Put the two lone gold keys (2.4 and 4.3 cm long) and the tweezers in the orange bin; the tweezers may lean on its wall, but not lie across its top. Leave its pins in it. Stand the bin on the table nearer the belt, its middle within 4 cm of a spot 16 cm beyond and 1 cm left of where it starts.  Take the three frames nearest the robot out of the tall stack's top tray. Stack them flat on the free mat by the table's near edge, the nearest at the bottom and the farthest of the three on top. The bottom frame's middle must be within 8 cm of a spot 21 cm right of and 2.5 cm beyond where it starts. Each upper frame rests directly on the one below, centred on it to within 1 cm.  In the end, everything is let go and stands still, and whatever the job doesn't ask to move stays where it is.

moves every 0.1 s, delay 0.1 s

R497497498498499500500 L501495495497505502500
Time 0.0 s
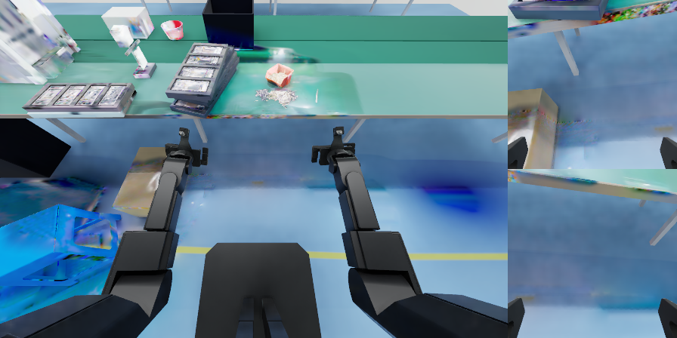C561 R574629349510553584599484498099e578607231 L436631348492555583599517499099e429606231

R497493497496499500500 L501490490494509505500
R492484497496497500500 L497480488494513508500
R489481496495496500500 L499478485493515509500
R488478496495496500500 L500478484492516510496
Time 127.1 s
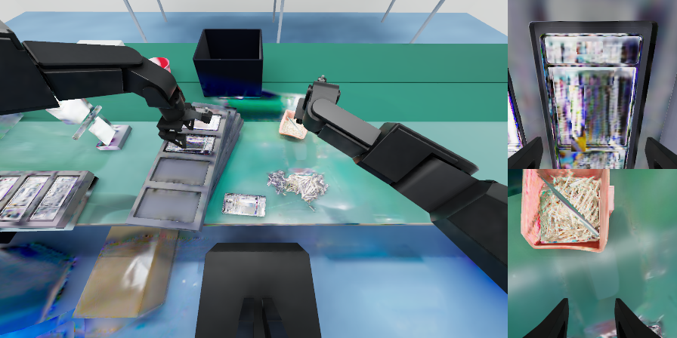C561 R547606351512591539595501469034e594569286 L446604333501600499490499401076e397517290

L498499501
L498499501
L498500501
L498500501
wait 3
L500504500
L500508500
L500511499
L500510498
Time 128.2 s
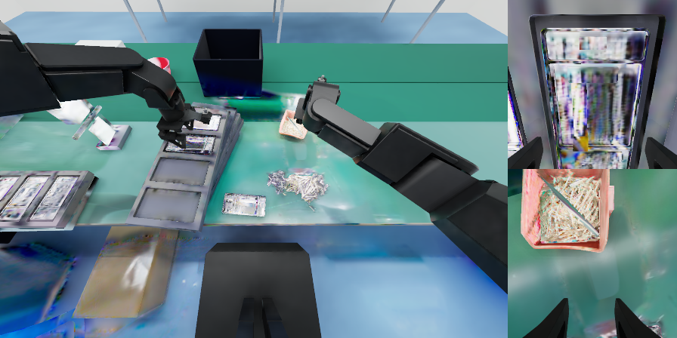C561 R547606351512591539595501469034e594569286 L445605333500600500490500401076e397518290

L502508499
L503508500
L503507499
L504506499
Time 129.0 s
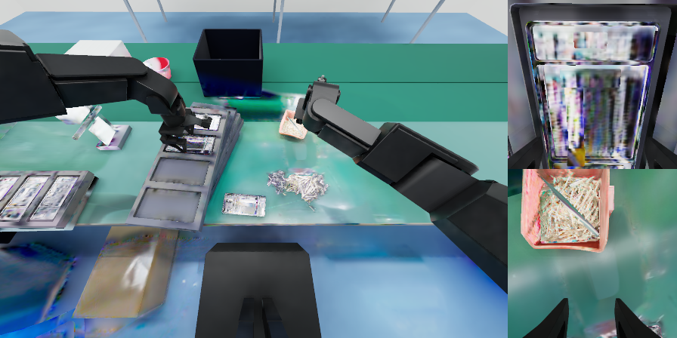C561 R547606351512591539595501469034e594569286 L444609333500600500490500400076e397520291

L504502499
L504501499
L502501499
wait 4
L501501500
L500502500
L500502500
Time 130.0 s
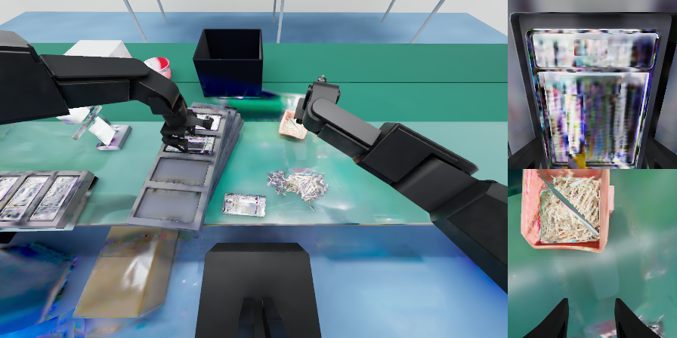C561 R547606351512591539595501469034e594569286 L445610333500600499490499401076e398521291

L500503500
L500503501
L499503501
L499504500
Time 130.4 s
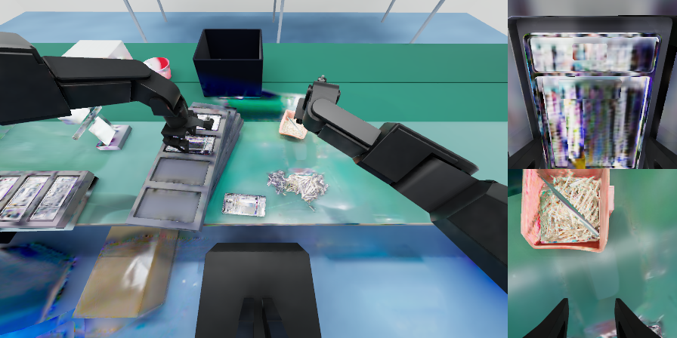C561 R547606351512591539595501469034e594569286 L445610333500600500490500401076e398521291

L498503501
L498502501
L498501501
L498501501
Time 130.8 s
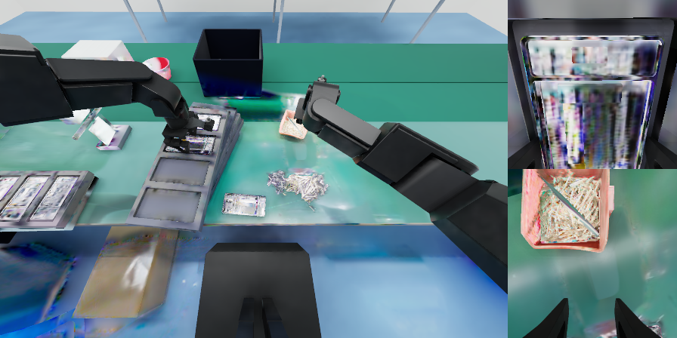C561 R547606351512591539595501469034e594569286 L445611333500600499490499401076e398522291

L498501501
hold
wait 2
L499500501500499500486
L499500501500499500486
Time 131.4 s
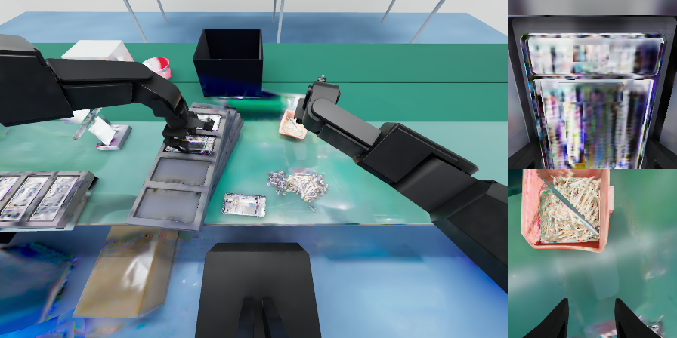C561 R547606351512591539595501469034e594569286 L445611333500600499490499401075e398522291

L500500500500500500490
L500500500500500500491
L500500500500500500491
L500498500
L500496500
L500494500
L500492501
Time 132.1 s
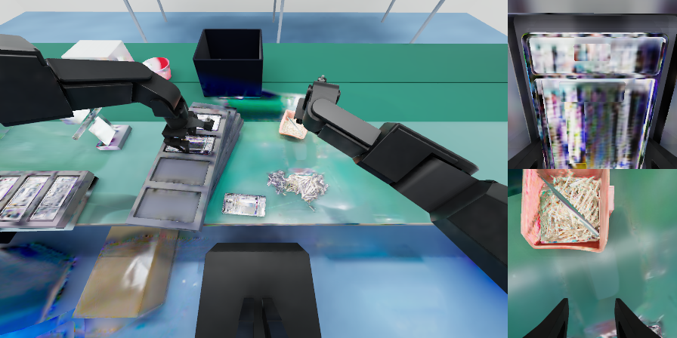C561 R547606351512591539595501469034e594569286 L445611333500600499490499400073e398522291

L500492500
L500490501
L499484502
L499479502
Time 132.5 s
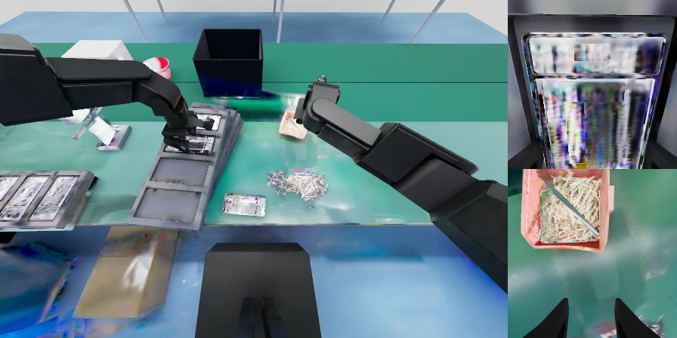C561 R547606351512591539595501469034e594569286 L445610333500600498491498400073e398521291

L500472502
L498468500
L496478500
L495489500
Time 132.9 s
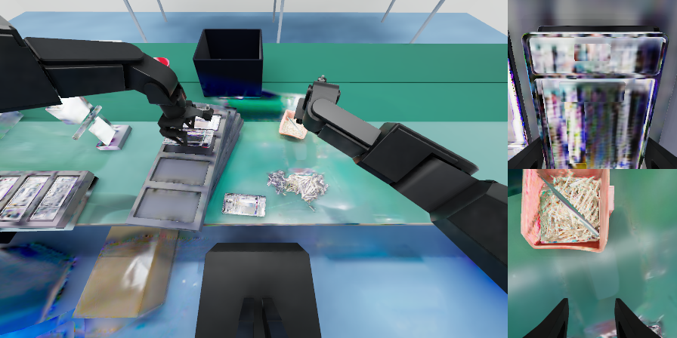C561 R547606351512591539595501469034e594569286 L446601334500600499491499400073e398517291

L496497497
L496498497
L496498497
L496498497
L496498498
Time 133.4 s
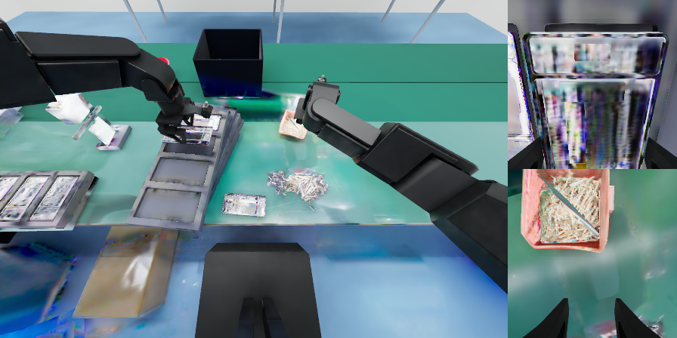C561 R547606351512591539595501469034e594569286 L446600334501600500490500400073e397516290

L497498499
L498498500
hold
hold
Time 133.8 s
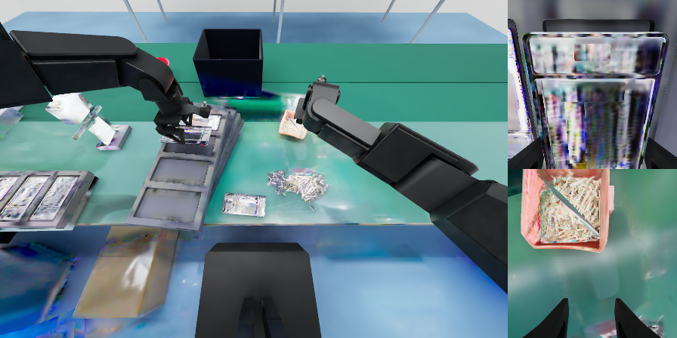C561 R547606351512591539595501469034e594569286 L445600333500600500490500400073e396515290

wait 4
L511500490
L522500479
L523500477
L524500476498503499490
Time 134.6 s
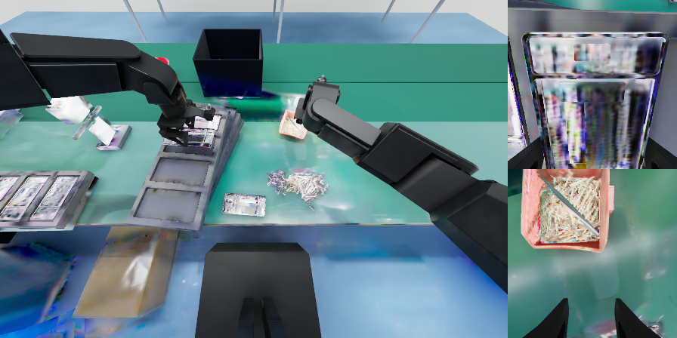C561 R547606351512591539595501469034e594569286 L449599329500600500492500400073e396515290

L525501476
L531502471
L524503477499503499490
L526503476499503499490
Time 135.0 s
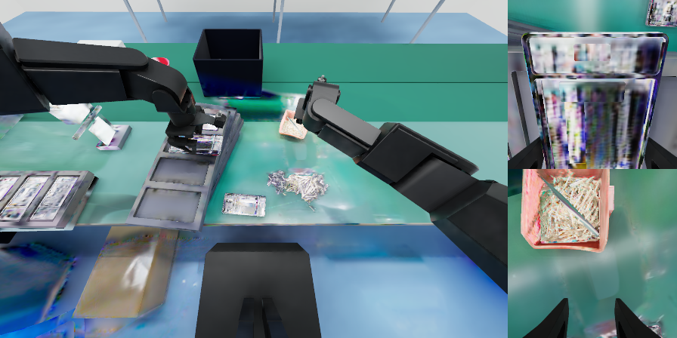C561 R547606351512591539595501469034e594569286 L457598322500600501493501400073e396515290

L530504474
L538504465497505499490
L529504473497505499490
L527503475498504498490
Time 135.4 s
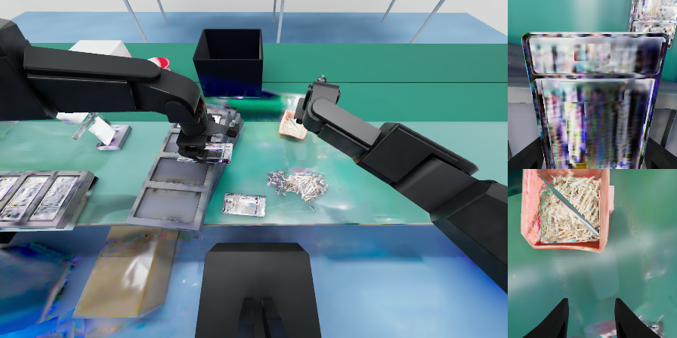C561 R547606351512591539595501469034e594569286 L465598314499600501493501400073e399517292

L528503475
L536503467498504499490
L530503473497505499490
L528504475498504498490
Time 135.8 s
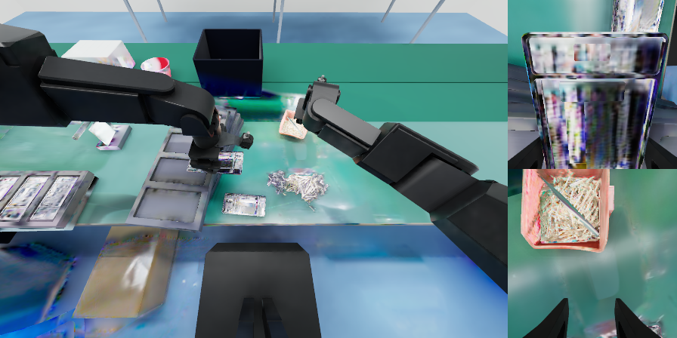C561 R547606351512591539595501469034e594569286 L474598305499600501493501400073e403519295

L528506476e524504515
L536507467498504498490e533505519
L525506474498506500490
L519513481499504500490
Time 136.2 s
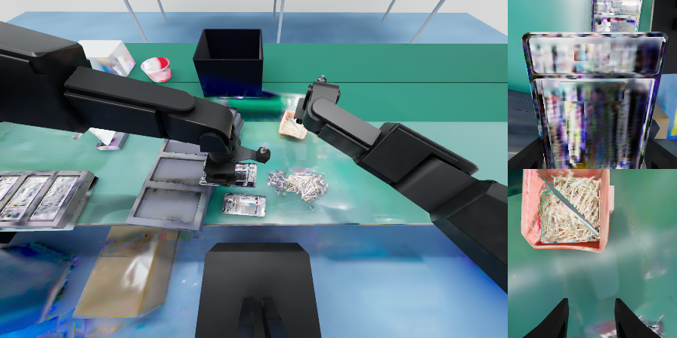C561 R547606351512591539595501469034e594569286 L483600297500600500492500400073e411521300

L517526483
L522534475497502500490
L517524480497503499490e523518510
L509525490e515515505
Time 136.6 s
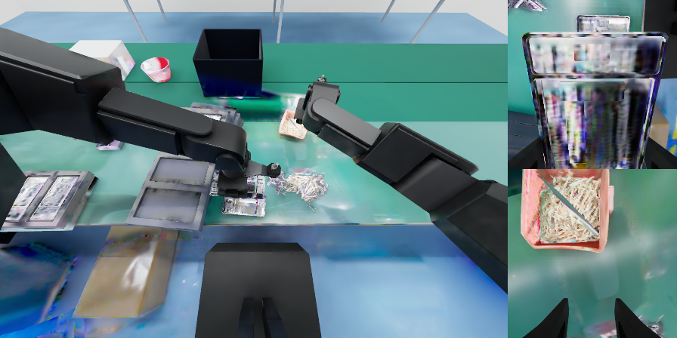C561 R547606351512591539595501469034e594569286 L489608291500600500491500400073e418528303

L504531499
L506539497
L505532494
L504531496e505531496
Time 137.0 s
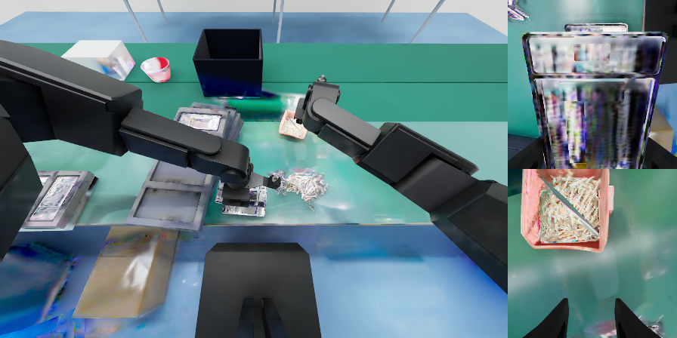C561 R547606351512591539595501469034e594569286 L490618289501600500490500401073e421534304

L505532500e503534494
L505536496497498500490
L505528501
L506516503
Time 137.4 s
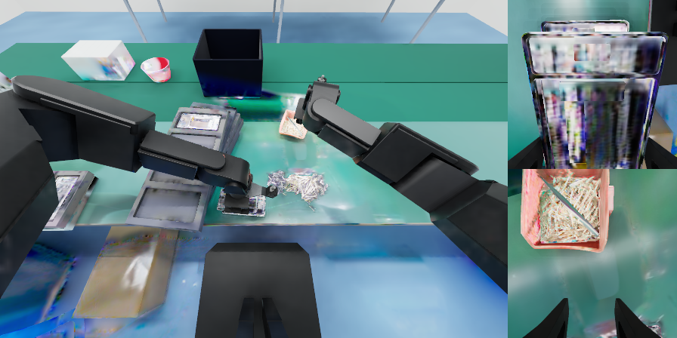C561 R547606351512591539595501469034e594569286 L489630288500600499490499401073e422544302

L506515500e503519495
L506517495e501523493
L507517495498498499490
L505512502
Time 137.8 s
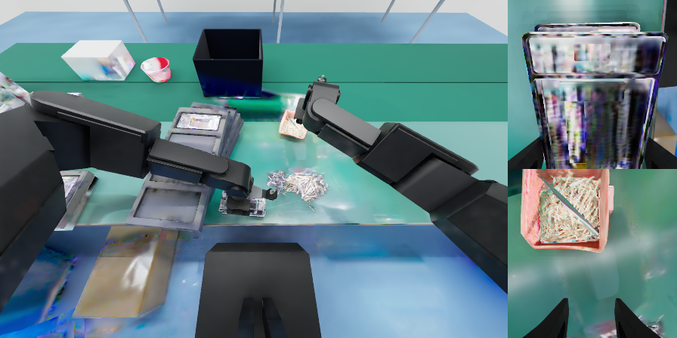C561 R547606351512591539595501469034e594569286 L489635288499600499489498401073e422549300

L506509504
L506510501
L507511498
L507511497e503515495
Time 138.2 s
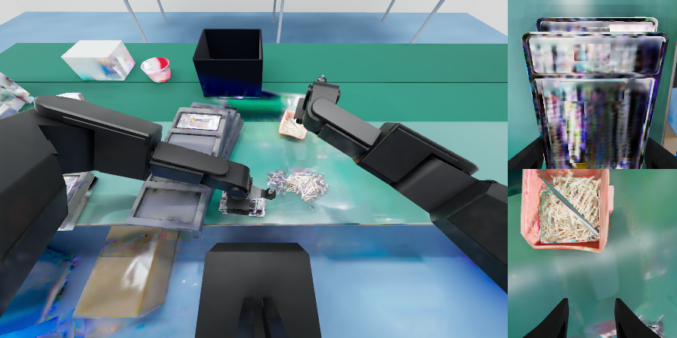C561 R547606351512591539595501469034e594569286 L489638289499600500491500400073e422551300

L508509497e502514495
L509506497
L507502501
L507501502
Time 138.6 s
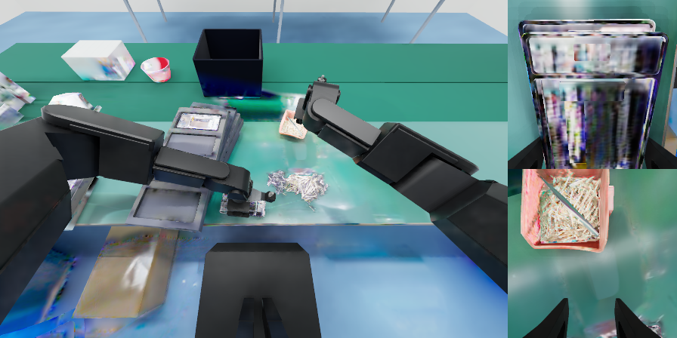C561 R547606351512591539595501469034e594569286 L489641288499600499490499401073e422553299

L507501502
L506501500
L505501498
L503501499
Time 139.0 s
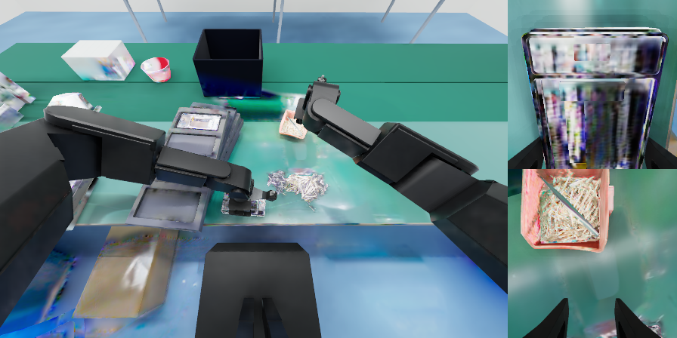C561 R547606351512591539595501469034e594569286 L490641289500600499490499400073e422554299

hold
hold
hold
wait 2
L500500500500500500518
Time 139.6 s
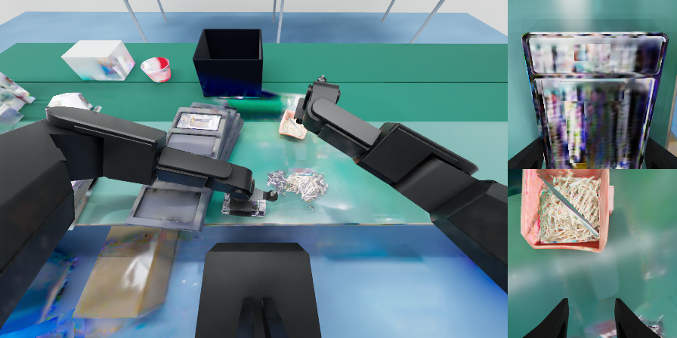C561 R547606351512591539595501469034e594569286 L491641289500600499490499400073e423554299

L500500500500500500518
L500500500500500500513
hold
hold
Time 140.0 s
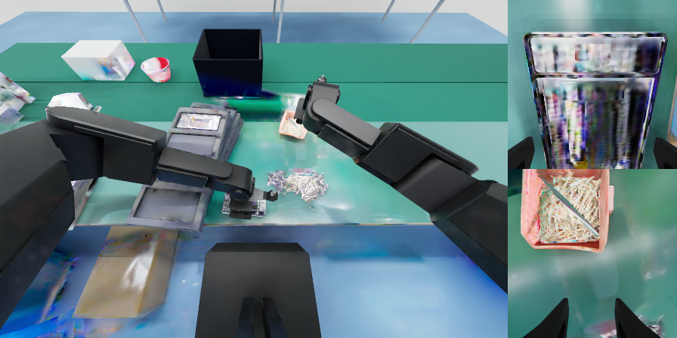C561 R547606351512591539595501469034e594569286 L491641289500600499490499400089e423554299

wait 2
L500492499
L500484499
L500469500
L500456502
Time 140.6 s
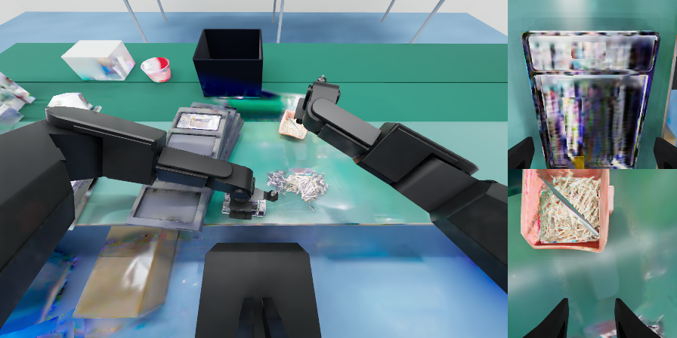C561 R547606351512591539595501469034e594569286 L491638288498600498490498401089e422553299

L499448506
L496449505
L496457502
L497464502
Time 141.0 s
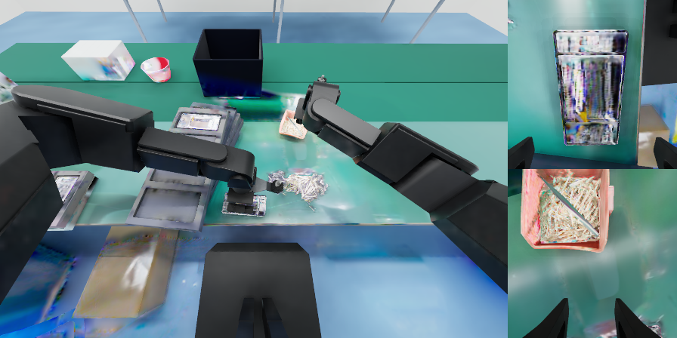C561 R547606351512591539595501469034e594569286 L492621289499600498490498401089e420545301

L496479501e496478504
L496490502e498484503
L493497501
L494501497
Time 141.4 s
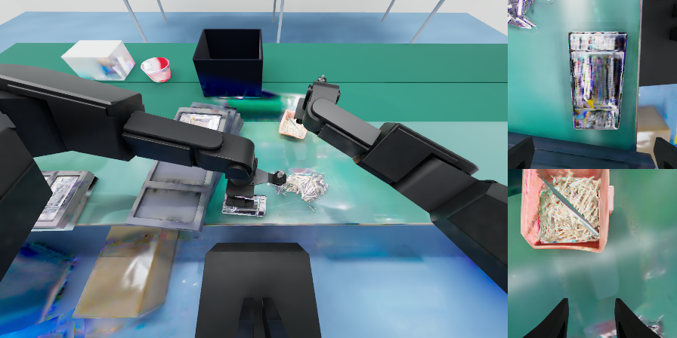C561 R547606351512591539595501469034e594569286 L493613290501600500490500400089e419538302

L494501496
L495500498
L496500500
L497500501
